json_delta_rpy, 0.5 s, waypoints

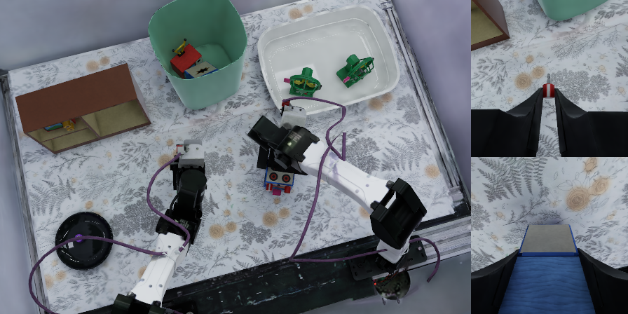R 297 -101 108, 24 -11 -97, -42 -91 0, 72. L 364 126 121, 85 -16 -50, -24 -97 -9, 14. Camera 57 88 1387, 22 -6 -97, -27 -96 0

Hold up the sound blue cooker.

{"right": {"position": {"x": 29.3, "y": 20.7, "z": 17.3}, "rotation": {"roll": 2.2, "pitch": -1.5, "yaw": 1.6}, "grip": 0.34}, "left": {"position": {"x": -2.6, "y": -1.9, "z": 0.1}, "rotation": {"roll": 0.0, "pitch": 0.1, "yaw": 0.0}, "grip": 0.00}}
